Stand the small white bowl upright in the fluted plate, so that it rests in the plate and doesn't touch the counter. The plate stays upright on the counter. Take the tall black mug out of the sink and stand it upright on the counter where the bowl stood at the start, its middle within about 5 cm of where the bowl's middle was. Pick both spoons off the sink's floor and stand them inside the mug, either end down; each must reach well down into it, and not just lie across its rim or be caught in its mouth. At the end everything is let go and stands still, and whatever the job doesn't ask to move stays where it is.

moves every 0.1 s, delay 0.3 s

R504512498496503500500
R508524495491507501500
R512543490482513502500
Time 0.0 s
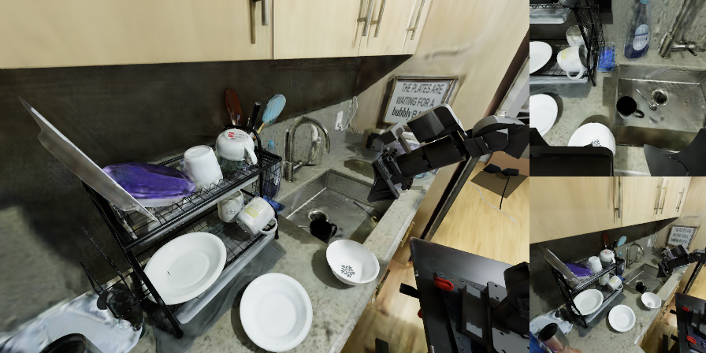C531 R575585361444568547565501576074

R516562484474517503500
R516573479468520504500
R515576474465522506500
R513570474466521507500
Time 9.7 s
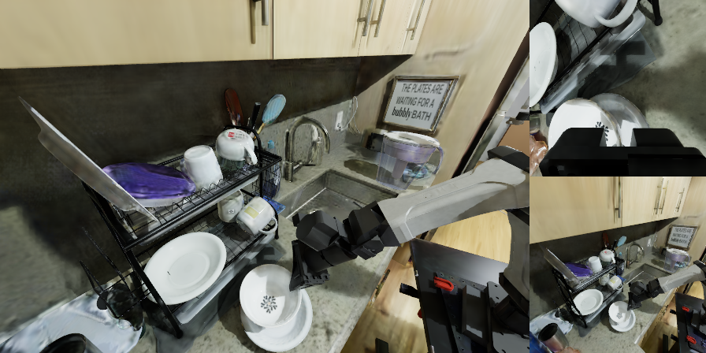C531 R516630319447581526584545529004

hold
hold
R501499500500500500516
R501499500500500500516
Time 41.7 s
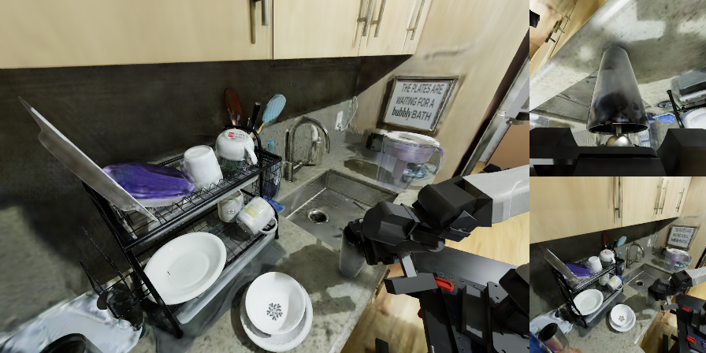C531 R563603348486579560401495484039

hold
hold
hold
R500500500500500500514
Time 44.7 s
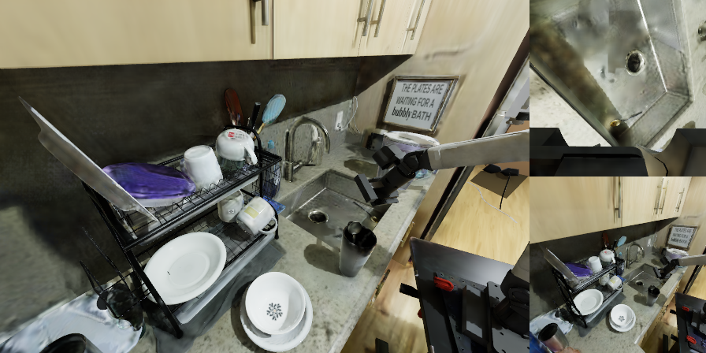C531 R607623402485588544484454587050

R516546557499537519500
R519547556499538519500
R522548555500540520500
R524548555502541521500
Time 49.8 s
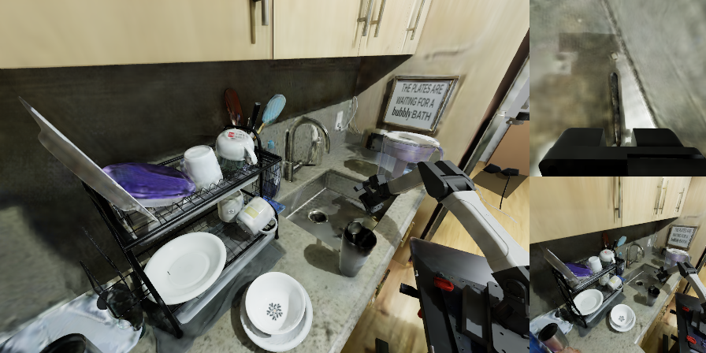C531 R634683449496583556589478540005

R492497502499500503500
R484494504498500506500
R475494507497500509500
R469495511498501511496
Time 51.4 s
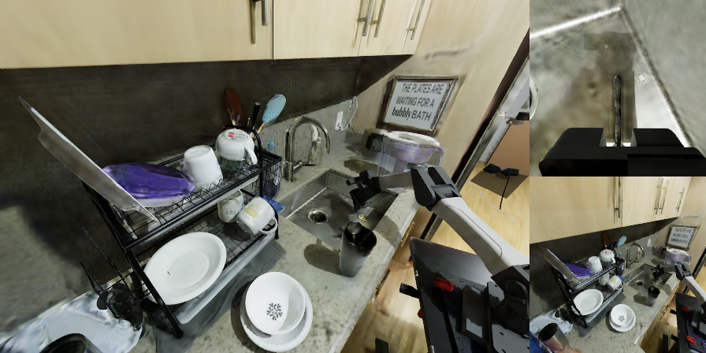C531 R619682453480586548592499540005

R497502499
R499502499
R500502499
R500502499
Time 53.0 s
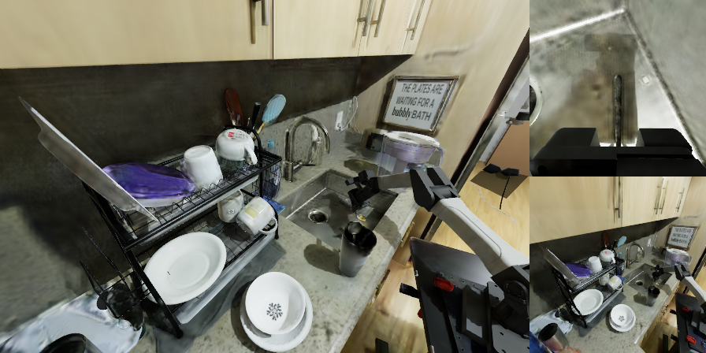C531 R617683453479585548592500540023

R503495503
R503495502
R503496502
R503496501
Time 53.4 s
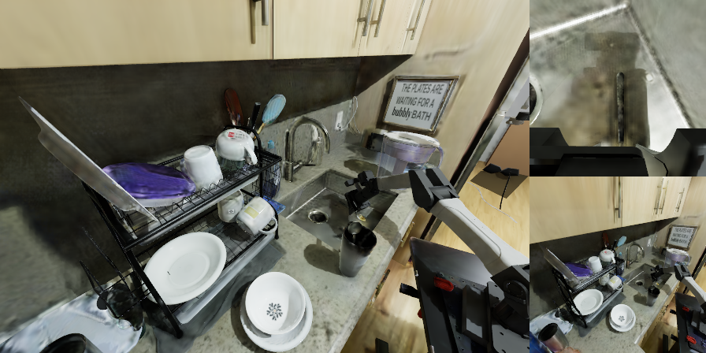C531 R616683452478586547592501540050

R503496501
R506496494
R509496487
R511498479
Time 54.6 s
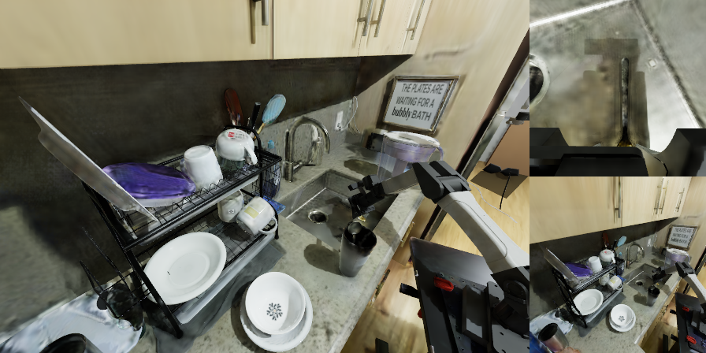C531 R618684445478584549590499543050

R508502495
R507502496
R505502497
R504502498
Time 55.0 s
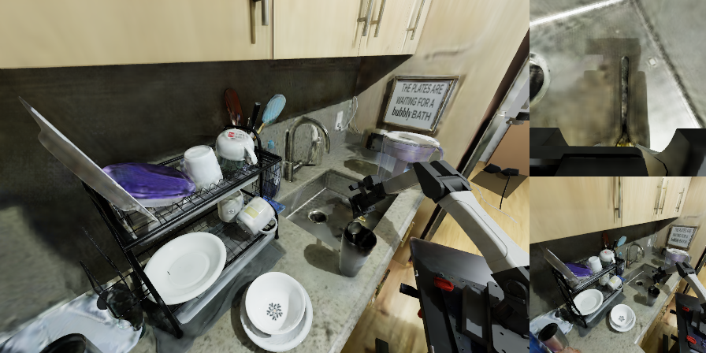C531 R619684444477584548590500543050

R503502499
R503502499
R503502499
R503502499
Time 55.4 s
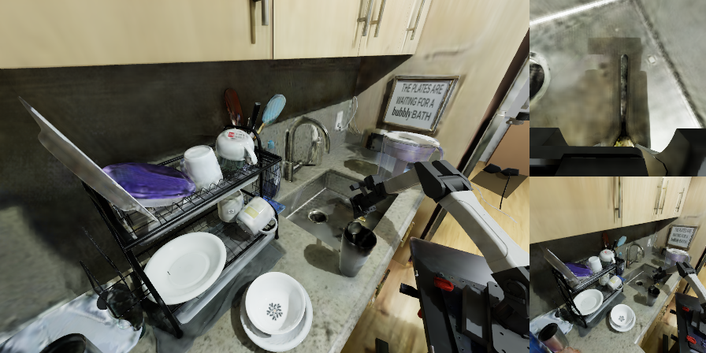C531 R619684444476585548590501543050

R503502499
R503502499
R503502499
R502502500
R502501500
R502501500
R502501500
R502501500
R502501500
R502501500
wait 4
R504503499
R508504499
R508505498
R507505498
R506504498
R506504498
R506505497
R506504498
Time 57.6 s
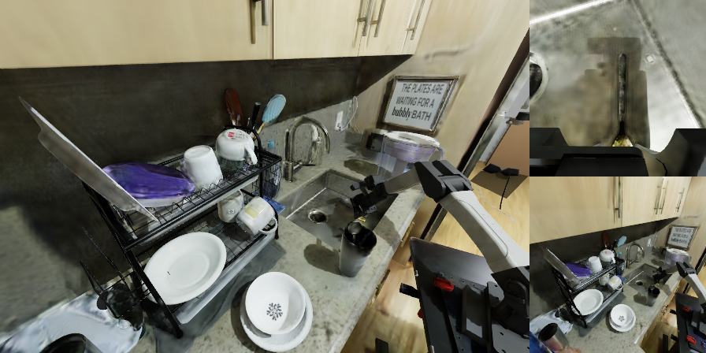C531 R620684444477585548591501542050

R505504498
R504504498
R504504498
R504504498
R504504498
R504504498
R504504498
R505504498
R505505498500500500495
R504504498500500500495
R504504497500499500492
R500504497499498501492
R499504497499498500495
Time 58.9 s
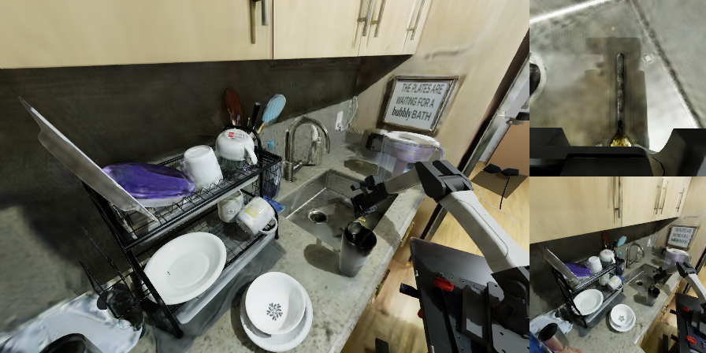C531 R621684444478585548591500541044

R495504497499498501492
R495504497500498501495
R495504497499498501492
R496504497499498501492
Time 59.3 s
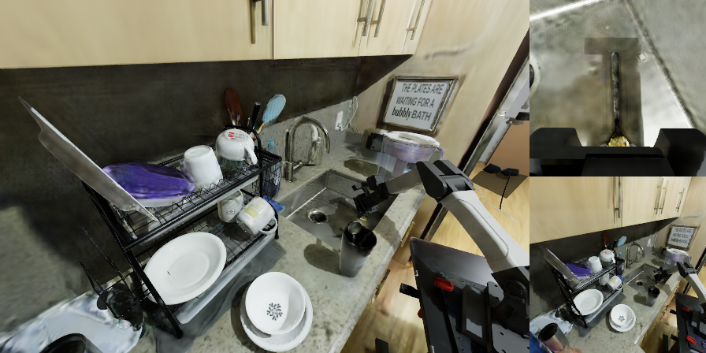C531 R623684444479585549591500541034

R496504497499498501495
R496504497499498501506
R496504497
R495504497
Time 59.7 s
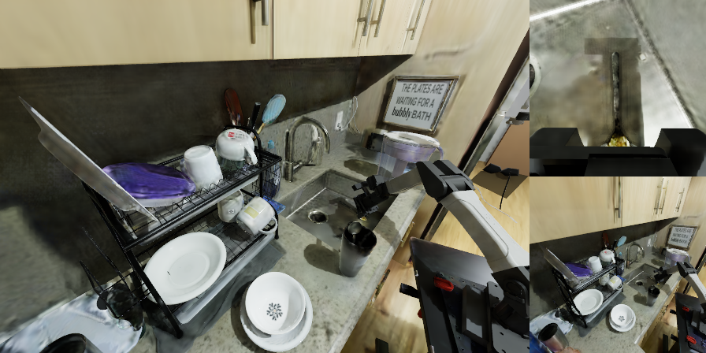C531 R623684444478585549591500541032

R495504497
R496504497
R496504497
R496504497
R496504497
R496504497
R496504497
R496504497
R496503497
R496503497
R496504497
R493489497
R490475497500498501500
R485451495502491495500
R479429498506484490500
R472407502513475485500
R461389510521467482500
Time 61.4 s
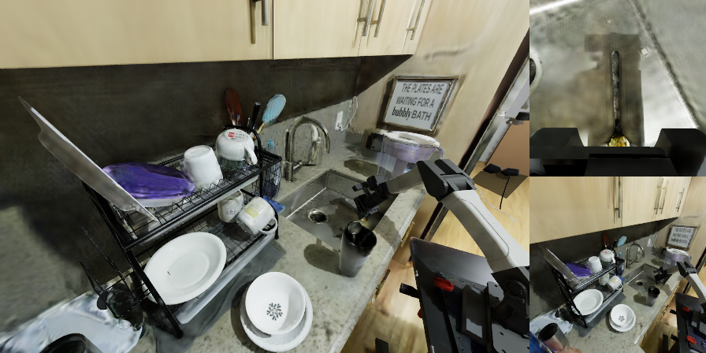C531 R624684440480587544591500542032

R454381506524463482500
R454385499524463481500
R459394488522465481500
R463402481521466481500
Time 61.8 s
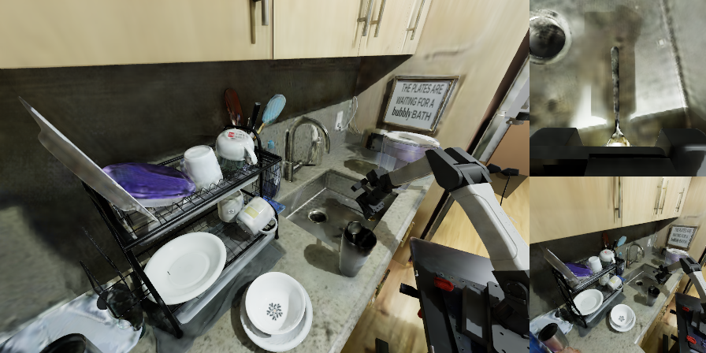C531 R622668429487592538579487559032

R464405476520466482500
R463403476521466483500
R461402474521466484500
R459402472522467485500
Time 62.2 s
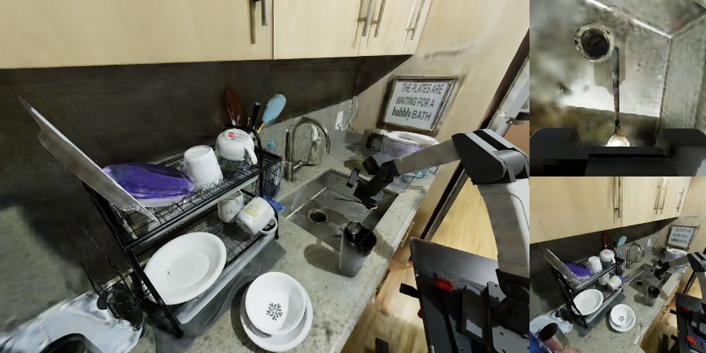C531 R614646421491589544553467578032

R459404469521467485500
R460406467521467485500
R460407465521467486500
R460407463520468486500
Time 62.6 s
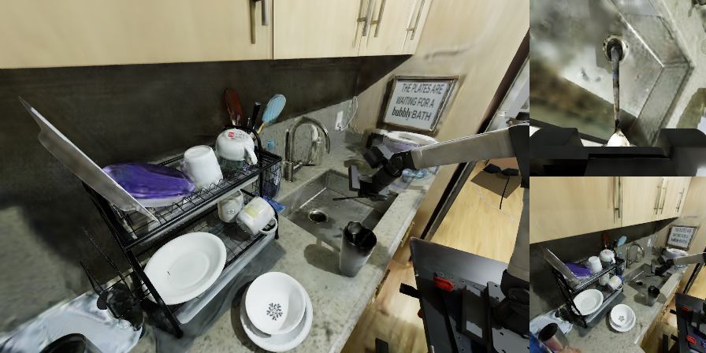C531 R606621406494585552512449585032

R461408460520468486500
R460407460520468486500
R458402460522467488500
R458399458523466490500
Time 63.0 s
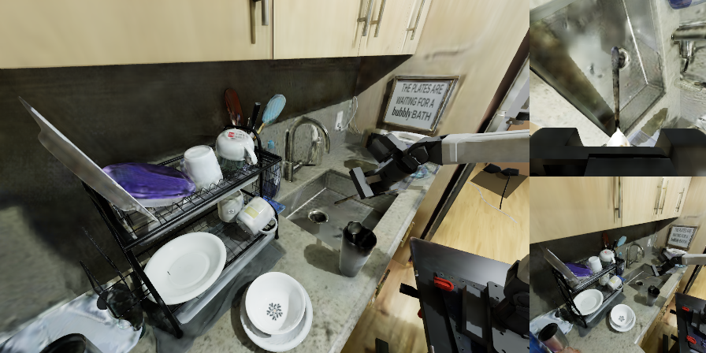C531 R597601392494581558471443577032

R459403452522465488500
R460409448521464486500
R460422445521463483500
R462432444520463483500
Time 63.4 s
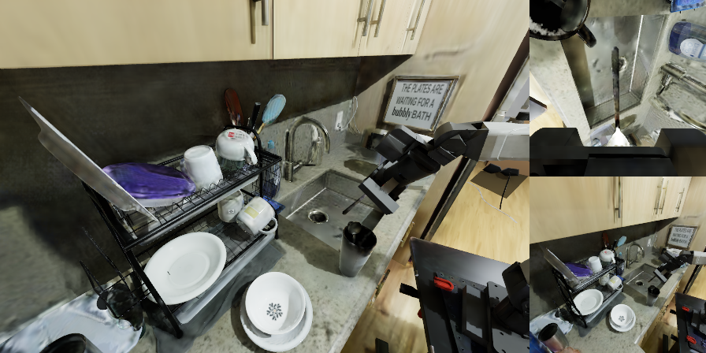C531 R587582376492577563433449554032

R467447448518467483500
R469458453516471484500
R474469464513478489500
R476478472510483493500
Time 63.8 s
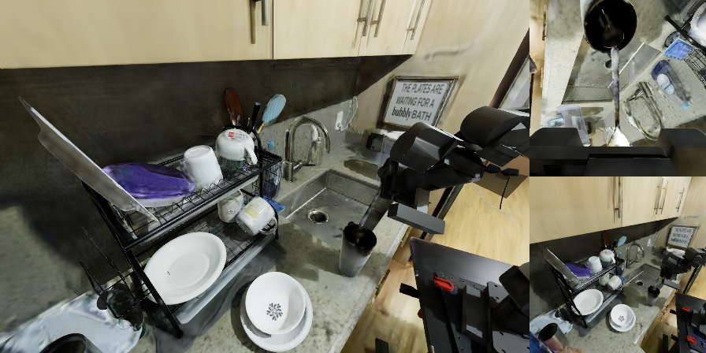C531 R576567358488570570406470514032

R484479482506490501500
R489478488503493506500
R491478491501495509500
R492479491500496510500
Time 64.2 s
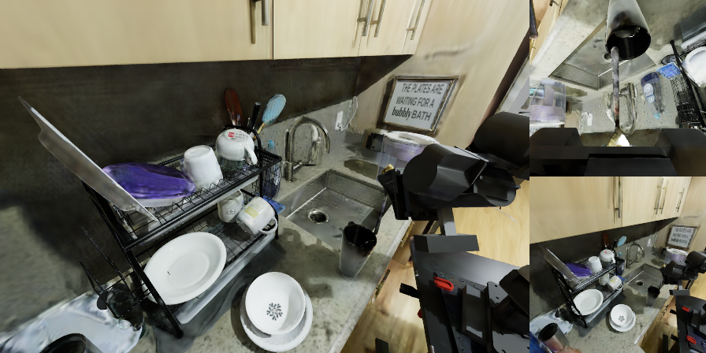C531 R571565348488565575401493490032

R492480491499496510500
R492480491499496510500
R494483492499497509500
R497489495498498507500
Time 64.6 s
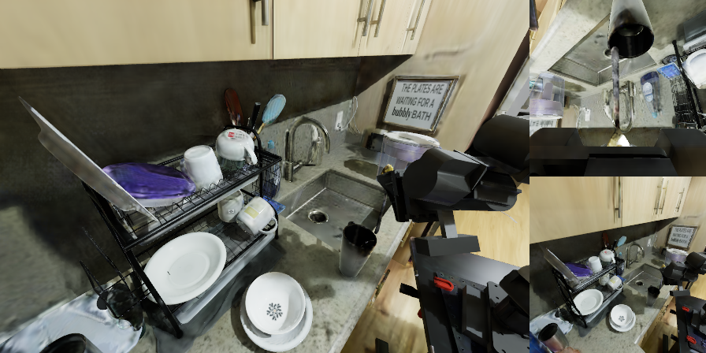C531 R570564347488563577401496488032

R500492497498499505500
R501495498499499504500
R501497499499500503500
hold
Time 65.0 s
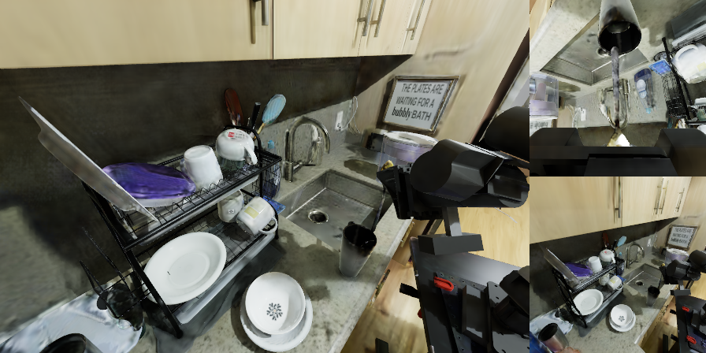C531 R568560346483562577402491485032

R500503499
R500503500
R500502500
hold
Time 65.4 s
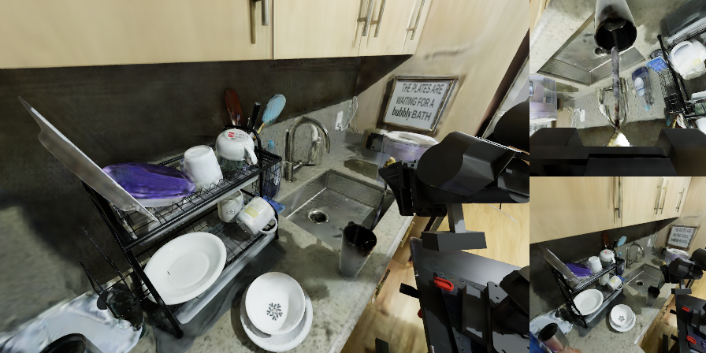C531 R568558345480562576402487485032

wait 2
R494512506503501498500
R489522512506503496500
R488540514507503495500
R490554514508503493500
R497563511507502492500
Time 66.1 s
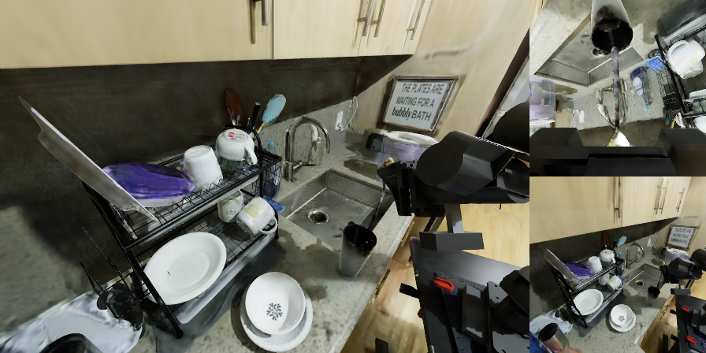C531 R566559345478561576403484485032

R503565509505502491500
R506563507504501491500
R506561506503501493500
R507553506503502493500
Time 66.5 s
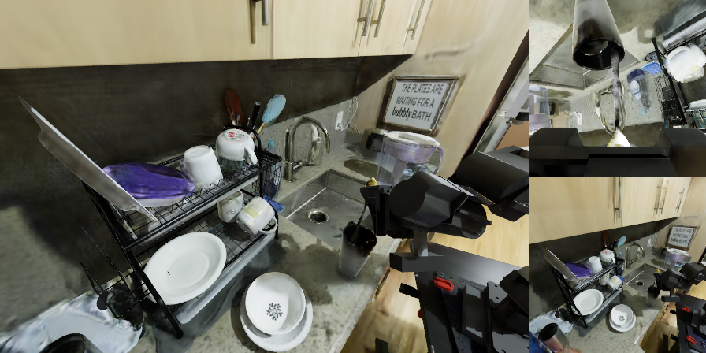C531 R561575347477557579403482485032

R506546505502502493500
R505533505502501494500
R505526504502501495500
R505518504502501496500
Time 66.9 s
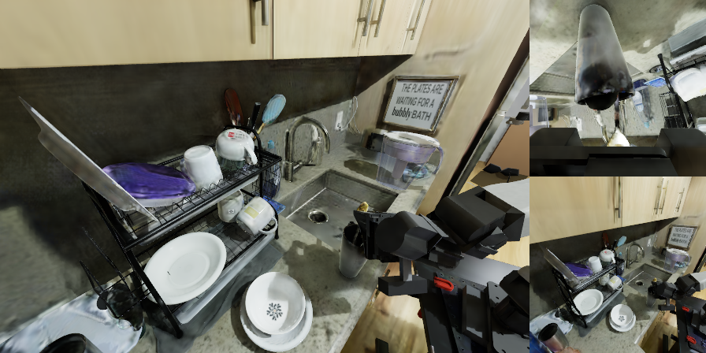C531 R561591347477556579403483484032

R505514504502502495500
R505512504502502495500
R505510504502502496500
R506509504502502496500
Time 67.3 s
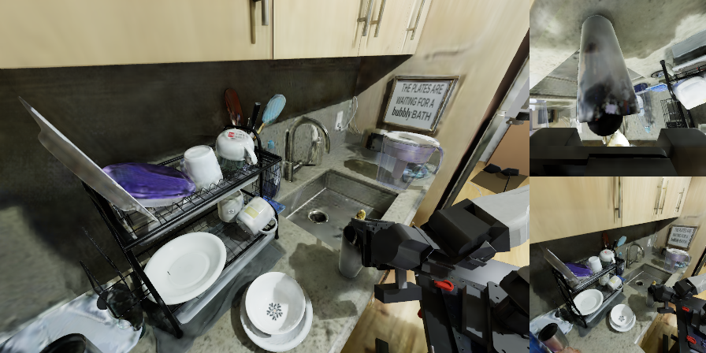C531 R561597347477556580403483484032

R506508505502502496500
R505508504502501496500
R504505503
R503502503
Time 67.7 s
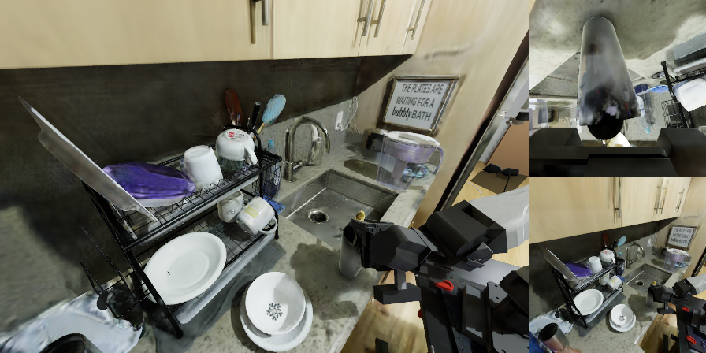C531 R561598347478556580402485484032

R502500502
hold
hold
hold
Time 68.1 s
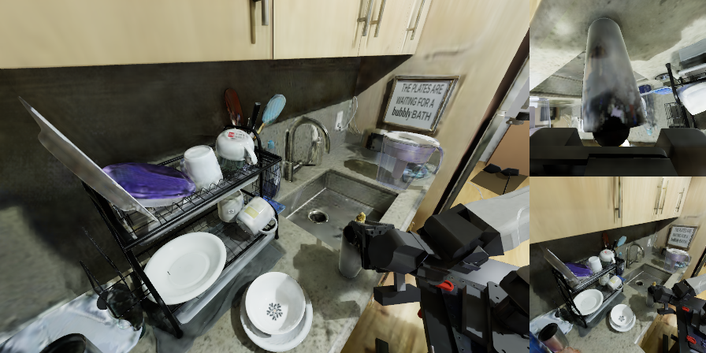C531 R562599348480555581402487485032

hold
R500500500499500500519
R500500500499500500519
R500500500499500501512
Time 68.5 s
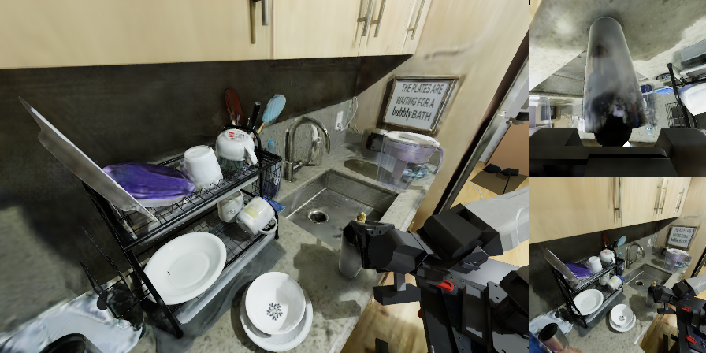C531 R562599348480555581402488485032

hold
hold
hold
hold
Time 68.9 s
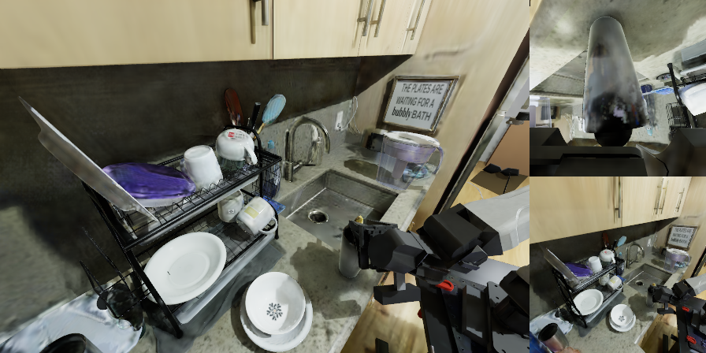C531 R562599348481555581402488485051

R497488494499499503500
R495475488499499506500
R497464478499499506500
R495454470499499509500
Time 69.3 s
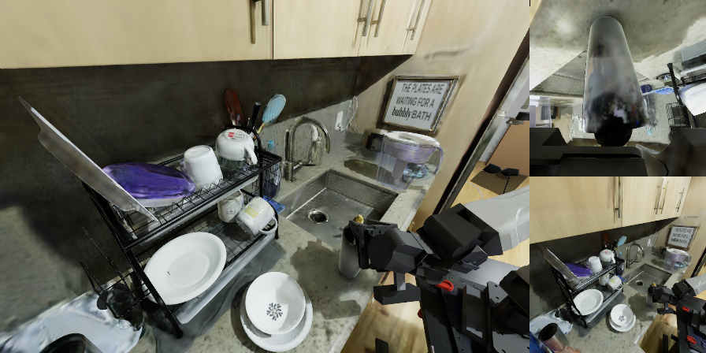C531 R563599348481555581402488485051

R497454468500500510500
R499458471500502511500
R500468478501503510500
R499476483501503509500
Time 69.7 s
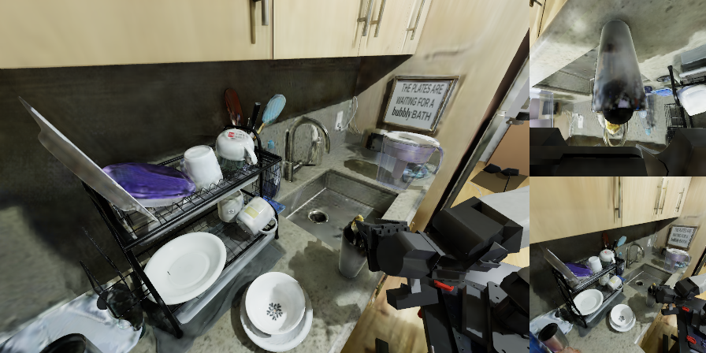C531 R564593343483557580402495483051

R497485490501502507500
R495490493501501506500
R494492495501500504500
R494492494501499503500
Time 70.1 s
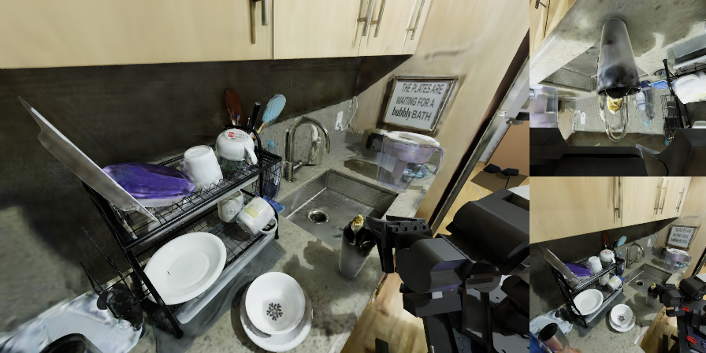C531 R566585337483557581401492485051

R494493494501499503500
R493493494501499503500
R495494496
R497496498
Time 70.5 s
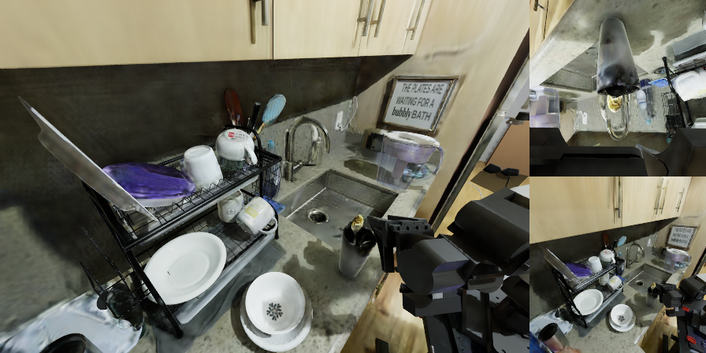C531 R566585336483556581402490486051

R499498499
hold
hold
hold
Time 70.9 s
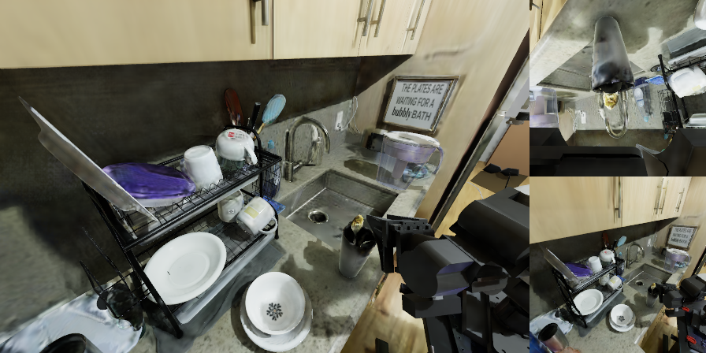C531 R565583335481555581402487485051

hold
hold
hold
hold
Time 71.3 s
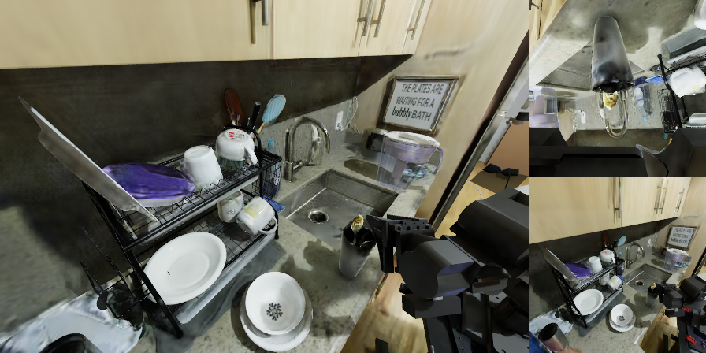C531 R565583335481555581402487485051

hold
hold
hold
hold
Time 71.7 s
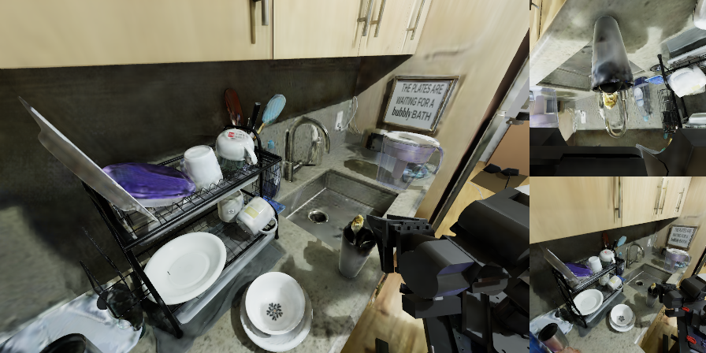C531 R565583335481555581402487485051

hold
hold
hold
hold
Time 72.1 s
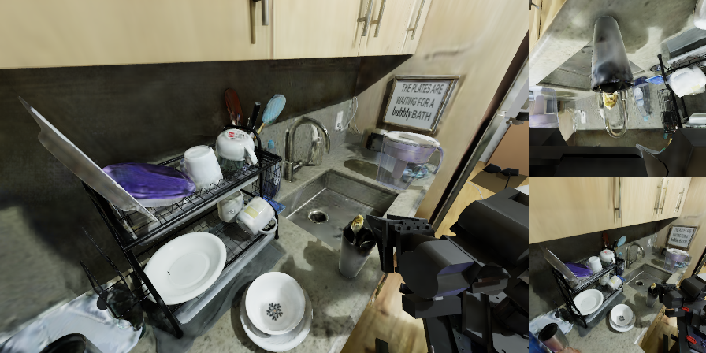C531 R565583335481555581402487485051

done
